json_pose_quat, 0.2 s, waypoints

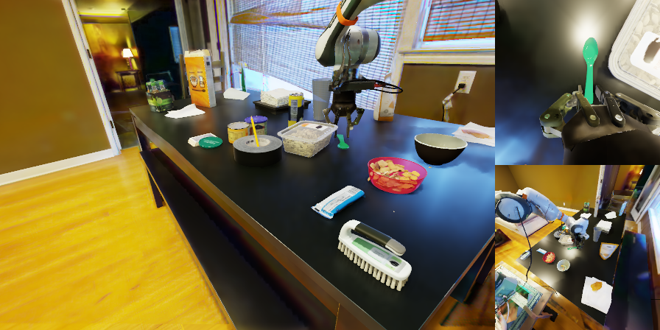R 609 -254 17, -17 18 -97, 78 62 -2, 38. Camera 154 506 322, 73 -53 -44, -61 -79 -6
{"arm": {"position": [0.609, -0.254, 0.017], "rotation": [0.115, -0.431, -0.894, -0.044], "gripper": 0.038}}

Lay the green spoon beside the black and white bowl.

{"arm": {"position": [0.611, -0.254, 0.013], "rotation": [0.101, -0.435, -0.893, -0.051], "gripper": 0.037}}
